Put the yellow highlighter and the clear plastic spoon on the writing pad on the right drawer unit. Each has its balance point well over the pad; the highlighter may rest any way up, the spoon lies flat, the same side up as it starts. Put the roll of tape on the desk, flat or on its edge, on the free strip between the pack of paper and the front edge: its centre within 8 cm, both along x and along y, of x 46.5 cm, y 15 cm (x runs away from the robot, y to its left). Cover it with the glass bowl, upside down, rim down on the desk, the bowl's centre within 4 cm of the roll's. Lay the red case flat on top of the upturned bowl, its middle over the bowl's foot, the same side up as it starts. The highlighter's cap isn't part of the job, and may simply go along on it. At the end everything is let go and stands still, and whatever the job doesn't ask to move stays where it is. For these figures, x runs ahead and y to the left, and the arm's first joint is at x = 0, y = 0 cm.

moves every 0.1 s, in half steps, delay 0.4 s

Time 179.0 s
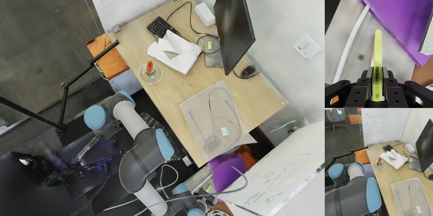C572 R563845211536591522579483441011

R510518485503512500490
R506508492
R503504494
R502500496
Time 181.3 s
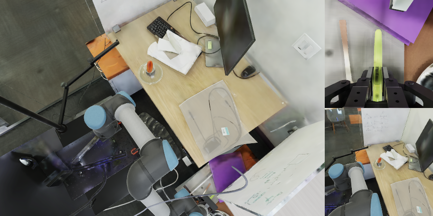C572 R568858204540590519566486426011

R501508501
R501508501
R500508503
R500508503
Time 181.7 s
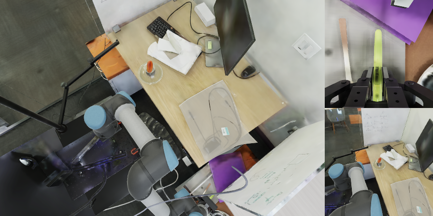C572 R568859204540590519566486426011

R500506503
R500504503
hold
hold
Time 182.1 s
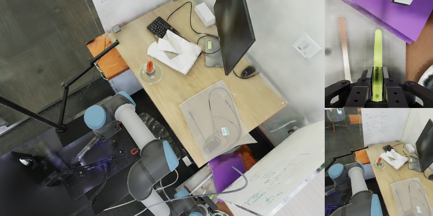C572 R568860204540590519566486426011

hold
R501500501500500500514
R500500500500500500513
R500500500500500500513
R500500500500500500513
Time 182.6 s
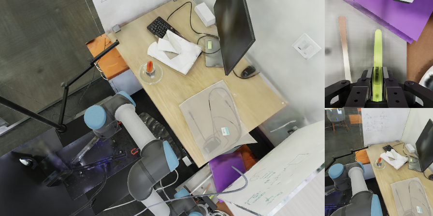C572 R568860204540590519566486427010

R500500500500500500511
hold
hold
hold
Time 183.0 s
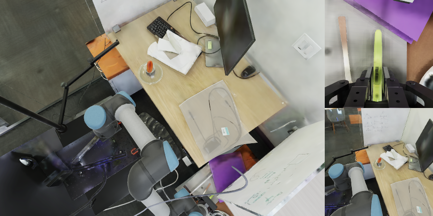C572 R568860204540590519566486427024

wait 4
R492458497
R482416492
R465378492
R451350491
R439336494
R434330496
